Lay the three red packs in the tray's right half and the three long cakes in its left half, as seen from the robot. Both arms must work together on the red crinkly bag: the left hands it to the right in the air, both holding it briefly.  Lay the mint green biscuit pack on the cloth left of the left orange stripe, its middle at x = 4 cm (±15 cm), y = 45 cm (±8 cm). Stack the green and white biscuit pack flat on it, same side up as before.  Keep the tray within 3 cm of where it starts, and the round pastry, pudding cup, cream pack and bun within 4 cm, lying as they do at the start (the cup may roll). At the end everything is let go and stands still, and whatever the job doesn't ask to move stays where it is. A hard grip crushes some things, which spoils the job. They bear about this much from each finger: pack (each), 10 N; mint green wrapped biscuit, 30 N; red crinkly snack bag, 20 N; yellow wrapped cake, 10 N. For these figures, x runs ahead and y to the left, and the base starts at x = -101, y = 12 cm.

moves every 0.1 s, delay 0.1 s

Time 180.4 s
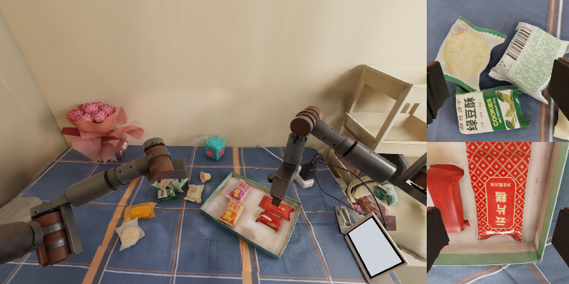C534 R561642372500600501556499583071e626590335 L451645396492588546599501514071e396611328 E500536

L394486519509473501500e441494494
L436490509505484501500e464495495
L475496503502494501500e487497498
L495499501
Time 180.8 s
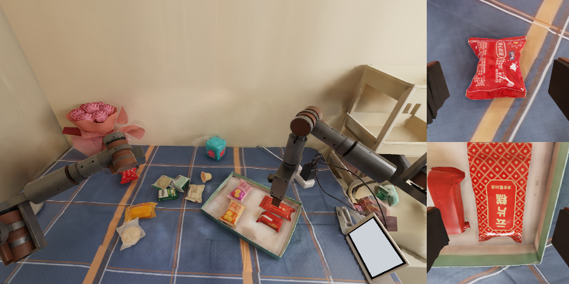C534 R561642372500600501556499583071e626590335 L414641403474583549589500546071e375609326 E500536

hold
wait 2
L501506501500501500500
L503512503500502500500
L501509502
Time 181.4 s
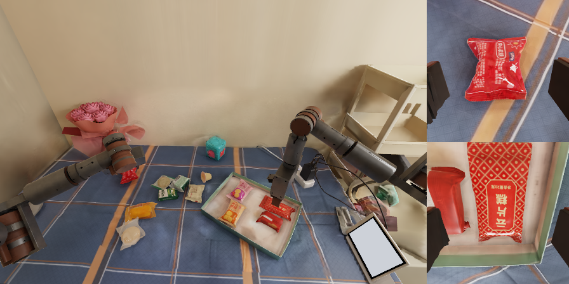C534 R561642372500600501556499583071e626590335 L414642403475583550589499546071e374609325 E500536

L500509500
L500512500
L500514500
L500514500
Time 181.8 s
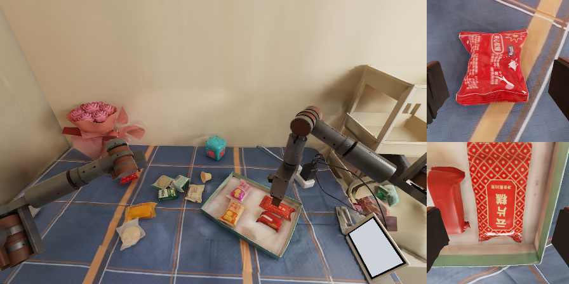C534 R561642372500600501556499583071e626590335 L414647404475583550589499545071e374611324 E500536

L500515499
L499512499
L499510500
L500509500
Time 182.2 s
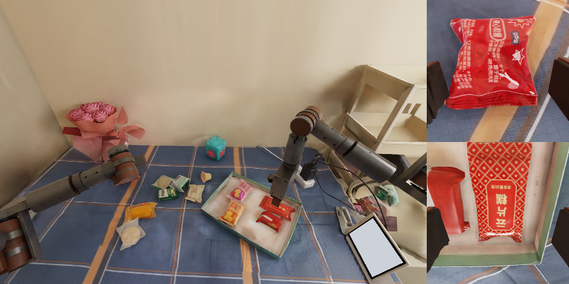C534 R561642372500600501556499583071e626590335 L414652404475583550589499545071e373613323 E500536

L500508500
L500506500
L500503500500500500481
L500501500500500500481
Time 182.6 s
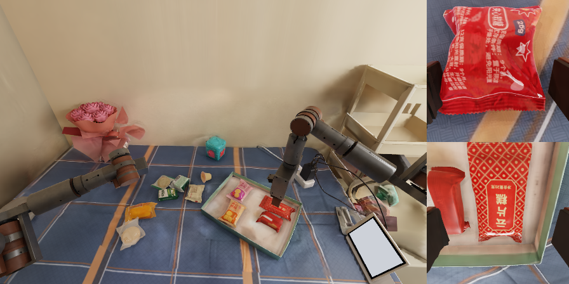C534 R561642372500600501556499583071e626590335 L414655404475583550589500545066e373614322 E500536

L500500500500500500492
hold
hold
hold
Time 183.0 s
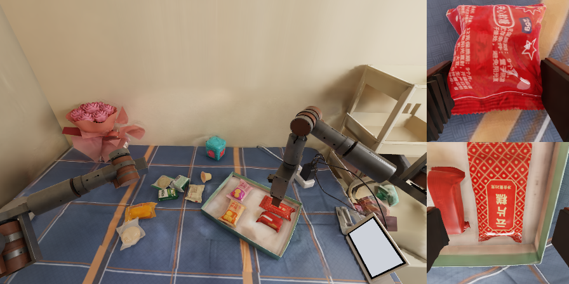C534 R561642372500600501556499583071e626590335 L414655404475583550589500545055e373614322 E500536

L500496500
L500491500
L500487500
L500485500
L500485500
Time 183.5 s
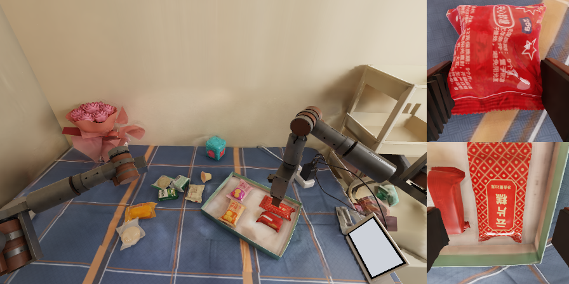C534 R561642372500600501556499583071e626590335 L414652403475583550589500545055e373613323 E500536

L500490500
L500490501
L500488500
L500486500
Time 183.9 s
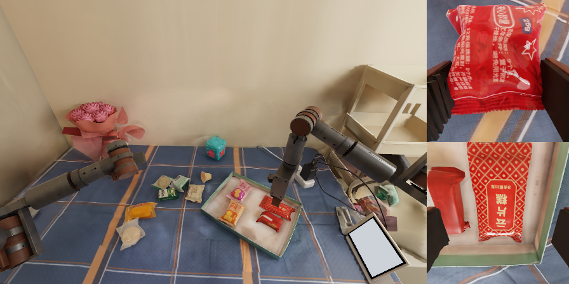C534 R561642372500600501556499583071e626590335 L414647403475583550589500545055e374611324 E500536

L500490501
L500490501
L500487500
L500487500
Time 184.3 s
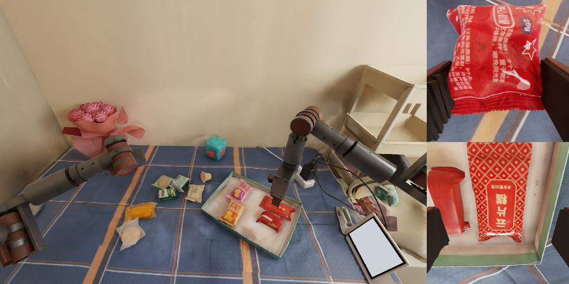C534 R561642372500600501556499583071e626590335 L414642403475583550589500545055e374609325 E500536

L500493500
L500498501
hold
hold
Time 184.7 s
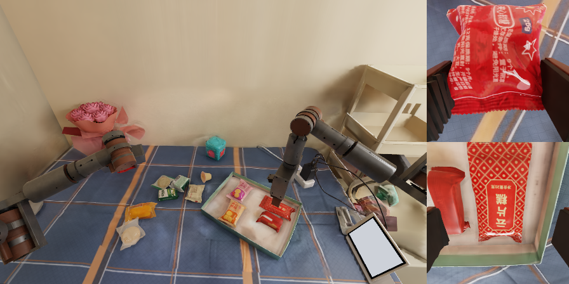C534 R561642372500600501556499583071e626590335 L414639403475583550589500545055e375608326 E500536

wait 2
L505501499499502500500e501501500
L519504495498508500500e506504500
L538507490497516500500e513507499
L556509484495523500500e520510498
L569510478495528500500e526512498
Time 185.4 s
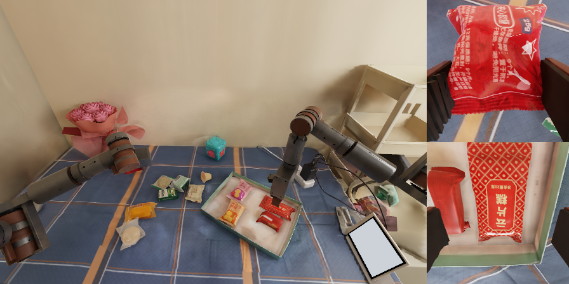C534 R561642372500600501556499583071e626590335 L425641401483585551596501529055e378610326 E500536

L579508472496532499500e530513496
L585505465496536499500e533513495
L587501459498537499500e535512494
L586497454500537498500e535511493
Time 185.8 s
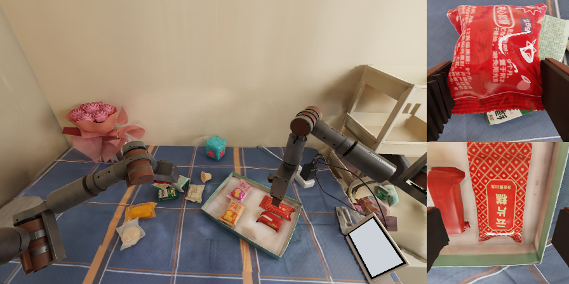C534 R561642372500600501556499583071e626590335 L459643389509588548598502479055e391615325 E500536

L581493452501536497500e534510492
L573489452502533496500e532509491
L562487455503528496500e529507492
L550487461503523497500e524505493
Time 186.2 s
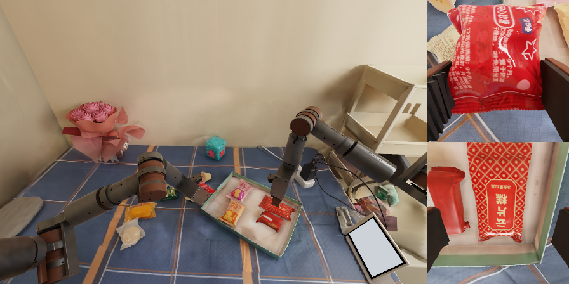C534 R561642372500600501556499583071e626590335 L492640369535585538574499433055e404619322 E500536

L537489470503518497500e518503494
L522493482502511498500e510502496
L507498493500503499500e504501499
hold
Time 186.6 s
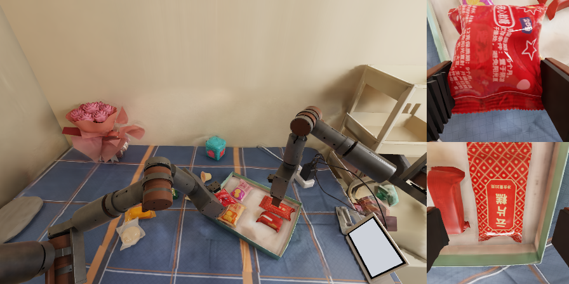C534 R561642372500600501556499583071e626590335 L505636359546583532558500418055e411620320 E500536

hold
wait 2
R498500500499499501500e499500500
R494499499499496502500e497499501
R489498498498492503500e495498502
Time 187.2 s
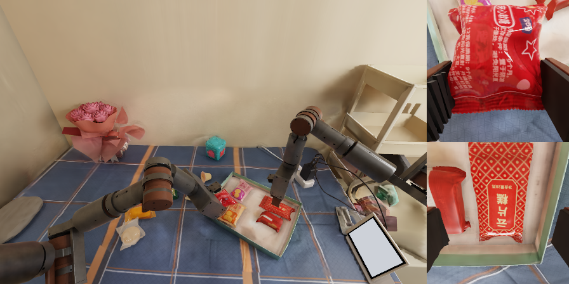C534 R561642372499600500554501584071e626590335 L506636359546583532558500418054e411620320 E500536

R484496498497487504500e491496503
R479494498496483506500e489495503
R475493497496481507500e487494504
R472491496497479509500e486494504
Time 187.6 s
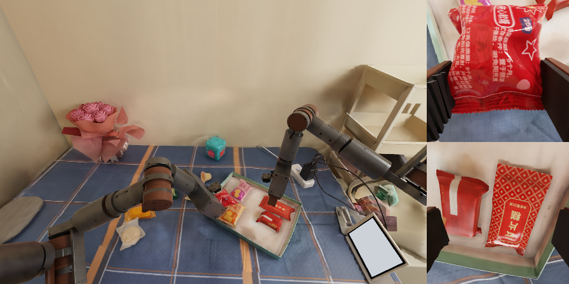C534 R553640371493600494535508593071e622588336 L506636358546583532558500418054e411620320 E500536

R470489496497478510500e486493504
R469488496497477511500e484492504
R467487496498476512500e483491504
R467486496499477512500e483491503
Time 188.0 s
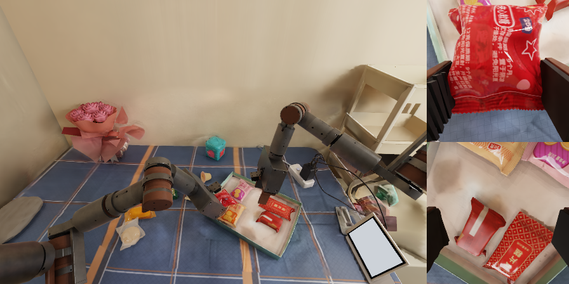C534 R541636369481597485499515599071e616585338 L506636358546583532558499418054e411620320 E500536

R468484496500478513500e484491503
R470484496501479513500e485492502
R473485497502481512500e486492502
R474486497502483511500e486492502
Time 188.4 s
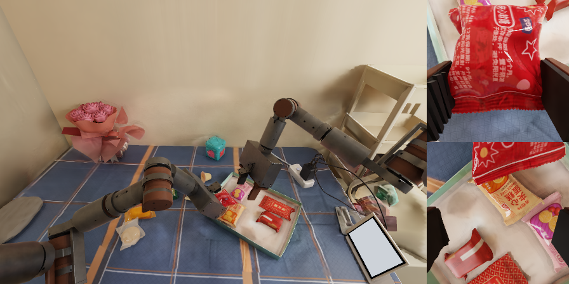C534 R527629367469592477463511592071e610582339 L506636358546583532558499418054e411620319 E500536

R478487498502485510500e488493501
R482489498502488509500e490495501
R487492499501492506500e493496501
R493495500500496503500e495497500
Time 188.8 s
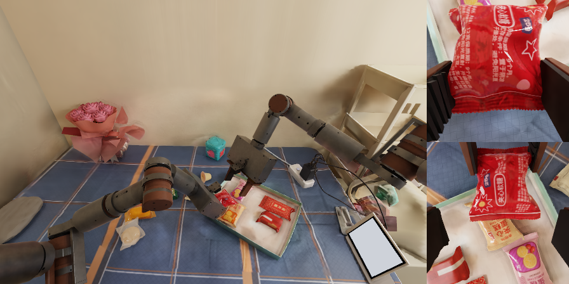C534 R519624367462588472444502583071e605579339 L506636358546583532558499418054e411620319 E500536

R497498500e499499500
hold
hold
hold
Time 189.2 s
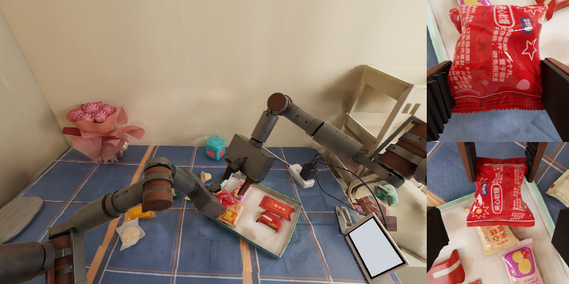C534 R518623366461587471442501582071e604579339 L506636358546583532558499418054e411620319 E500536

hold
R496510496e499505499
R487528489e496513496
R485531487e495515496
R493517492e496508498
R499504498
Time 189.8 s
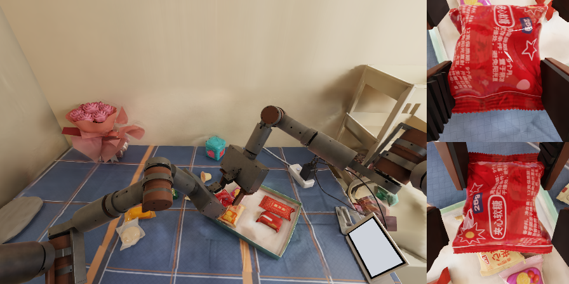C534 R514632363461588471442501582071e603582338 L506636358546583532558499418054e411620319 E500536

hold
hold
hold
R500500500500499500480
R500500500500499500480
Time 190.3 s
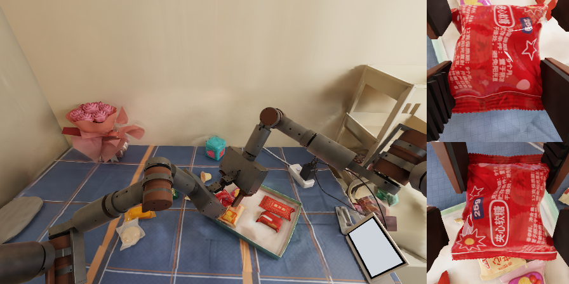C534 R513633363461587472442500581065e603583338 L506636358546583532558499418054e411620319 E500536

R499500500500500500492
hold
hold
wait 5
L500500500500500500512
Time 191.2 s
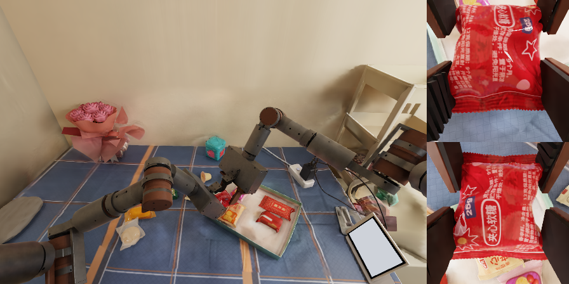C534 R513633363461587472442500582054e603583338 L506636358546583532557499418054e411620319 E500536

L500500500500500500512
hold
hold
hold
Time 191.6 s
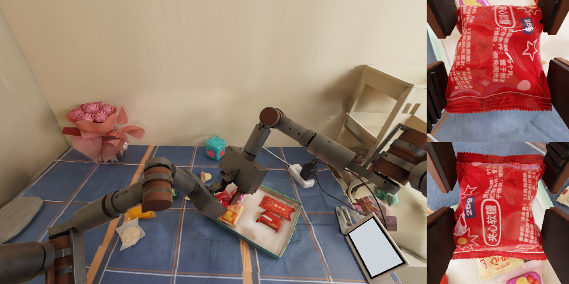C534 R513633363461587472442500581054e603583338 L506636358546583532557499418066e411620320 E500536

hold
L498496498500500500506
L496492497500500500506
L495489496
L494488496
L495491497e504502497
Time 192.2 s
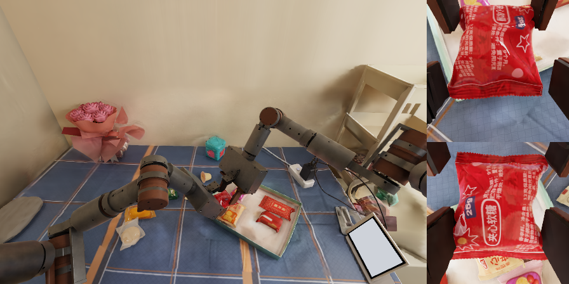C534 R513633363461587472442500581054e603583338 L504633356546583531558499418072e411620320 E500536

L495491497e505502497
L495489495
L495491496
L498496498
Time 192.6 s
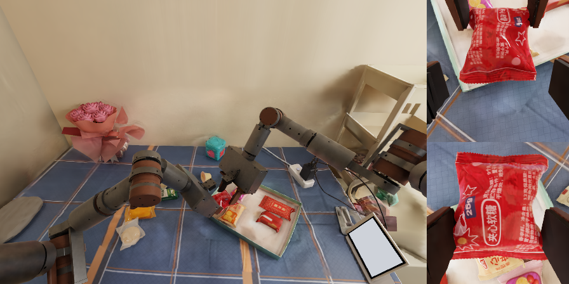C534 R513633363461587472442500581054e603583338 L501629355546583532558499418072e412620320 E500536

hold
hold
hold
R510503497501497500500e509502500
R533511489501490500500e529507499
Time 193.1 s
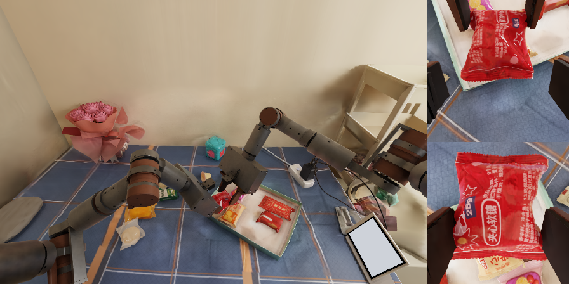C534 R513633363461587472441500581054e605583338 L501628355546583532558499418072e412620320 E500536

R559520478501483500500e549511497
R573524467500479499500e560512493
R570521464499480499500e556509490
R548514474498487500500e538505492
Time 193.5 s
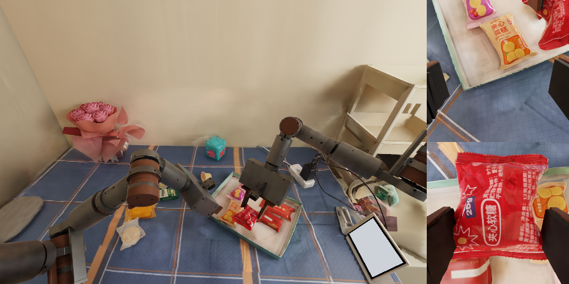C534 R536640352469588463422499562054e621586337 L501628355546583532558499418072e412620320 E500536

R520507490499495500500e516502496
R504502498
hold
hold
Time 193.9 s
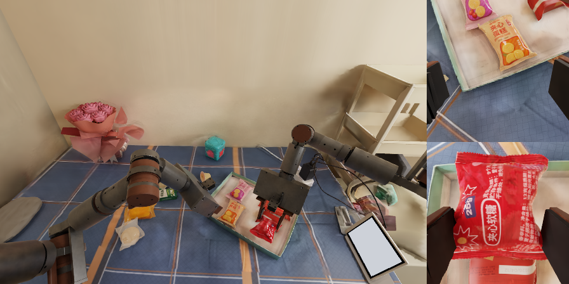C534 R546643347473587459417501556054e630587335 L501628355546583532558499418072e412620320 E500536

hold
R500504502
R499508504
R499510503
R499511500
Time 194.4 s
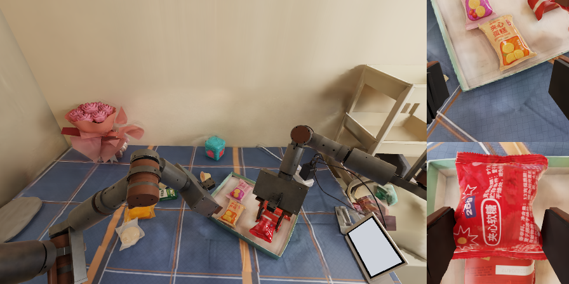C534 R545644348473587460417500556054e629588335 L501628355546583532558499418072e412620320 E500536

R500510499
R500510500
R500508500
R500506499
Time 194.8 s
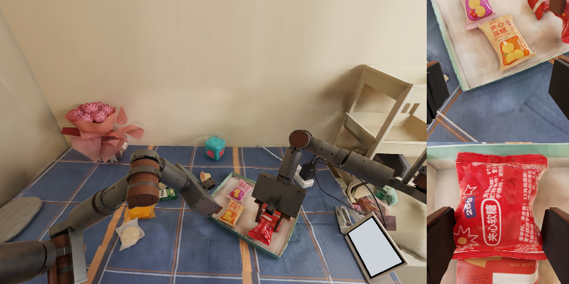C534 R545648348473587460417500556054e629590334 L501628355546583532558499418072e412620320 E500536

R500504500
R500503500
R500501500500500499515
R500501500500500499515
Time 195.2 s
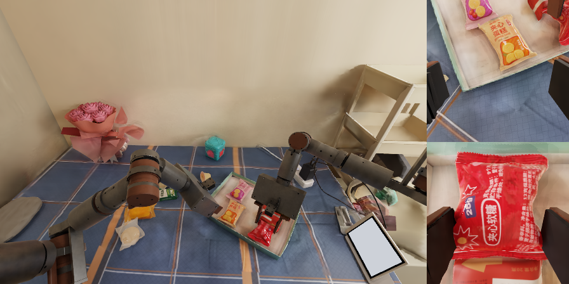C534 R545650348473587460417500556059e628591334 L501628355546583532558499418072e412620320 E500536

R500500500500500500505
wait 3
R500497500
R500494500
R500490500
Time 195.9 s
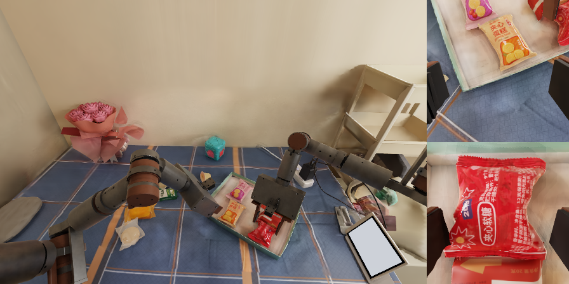C534 R545650348473588460417500556069e628590334 L501628355546583532558499418072e412620320 E500536

R500487500
R500491500
R500491501
R500488500
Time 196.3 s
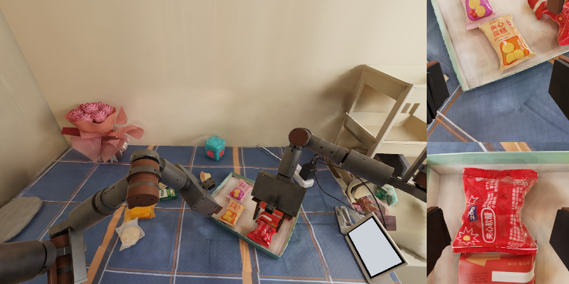C534 R545646348473588460417500556069e628589335 L501628355546583532558499418072e412620320 E500536

R500491500
R500491501
R500489501
R500493500
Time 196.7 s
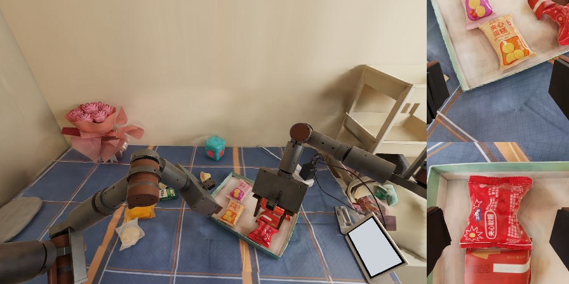C534 R545641348473588460417501556069e628587335 L501628355546583532558499418072e412620320 E500536

R500498500
hold
hold
L492505503500502503500e494499502
L472517509499506508500e478496507
